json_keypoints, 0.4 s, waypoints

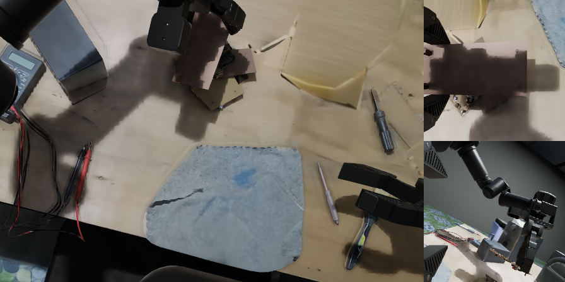R 281 -197 199, 0 100 0, 50 0 -87, 94. L 511 54 105, 14 -37 -92, 7 93 -36, 73. Camera 153 66 854, 20 -8 -98, 24 -96 13
{"right": {"points": [280.9, -316.7, 198.4, 252.8, -196.8, 248.5, 309.6, -196.6, 149.1]}, "left": {"points": [494.8, 98.1, 215.9, 514.4, 97.5, 88.8, 507.7, 11.1, 122.1]}}

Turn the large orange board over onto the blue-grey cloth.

{"right": {"points": [280.7, -316.6, 198.6, 252.9, -196.7, 248.6, 309.4, -196.6, 149.2]}, "left": {"points": [426.9, 115.7, 231.8, 452.9, 46.9, 133.4, 440.8, 11.2, 168.8]}}
